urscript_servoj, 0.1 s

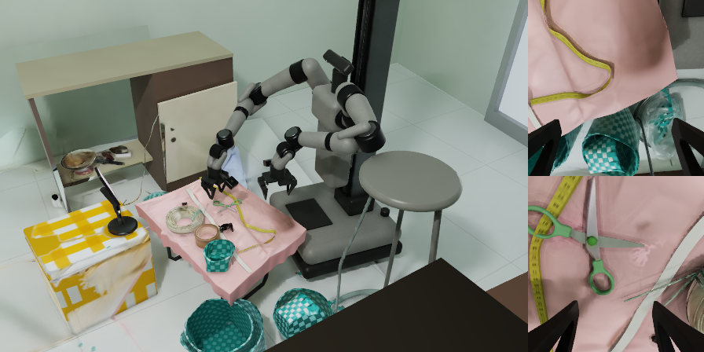R joints -53 27 -65 -86 -27 14 -75, 490 -53 73, 1 0 -100, 83 56 1, 59. L joints -66 73 -77 -142 1 56 -59, 305 171 178, 1 -1 -100, -100 2 -1, 89. Camera 833 1501 1242, -28 -78 -56, -94 34 0
servoj([-0.9313, 0.4683, -1.1300, -1.4924, -0.4743, 0.2506, -1.3084]) # right
rq_move(87) # right
servoj([-1.1469, 1.2828, -1.3483, -2.4768, 0.0149, 0.9745, -1.0331]) # left
rq_move(3) # left

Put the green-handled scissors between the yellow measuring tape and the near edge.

servoj([-0.9263, 0.5093, -1.1579, -1.5468, -0.4944, 0.1705, -1.2927]) # right
rq_move(150) # right
servoj([-1.1488, 1.2904, -1.3439, -2.4701, 0.0143, 0.9601, -1.0399]) # left
